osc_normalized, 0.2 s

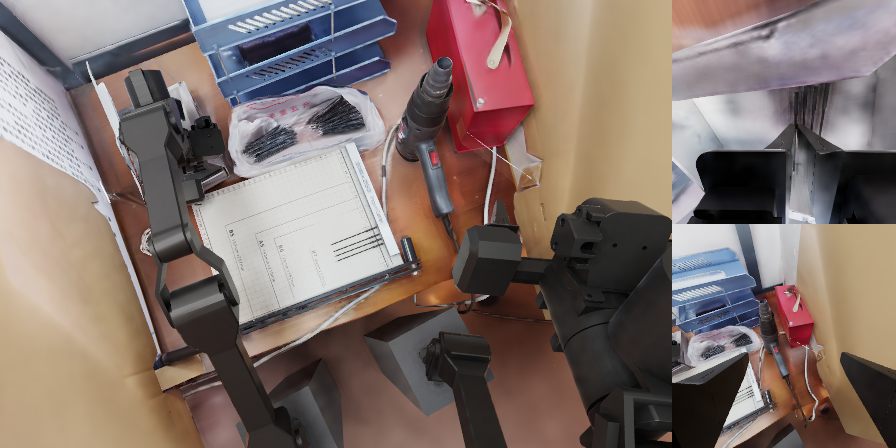R 137 -237 405, 70 -43 -57, -53 -85 -1, 86. L 550 117 25, 26 12 -96, -95 21 -23, 2. Camera 135 -10 809, 21 -10 -97, -46 -89 0

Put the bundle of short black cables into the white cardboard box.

[0.000, 0.000, 0.000, 0.000, 0.000, 0.000, -1.00, 0.001, 0.002, 0.015, -0.002, -0.010, -0.001, 0.63]
